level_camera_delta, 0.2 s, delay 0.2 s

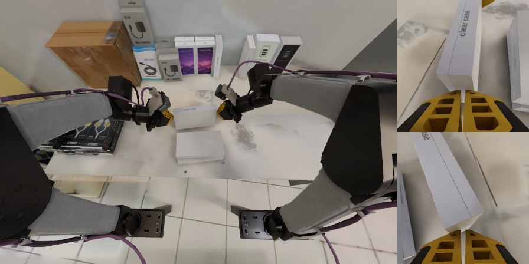R 75 447 300, -75 66 10, 25 14 96, 0. L -114 434 272, 79 57 22, 30 -5 -95, 0. Camera 525, -1 90 43, 100 2 0

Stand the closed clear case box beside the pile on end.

R485473491520482515500 L513475506533510497500
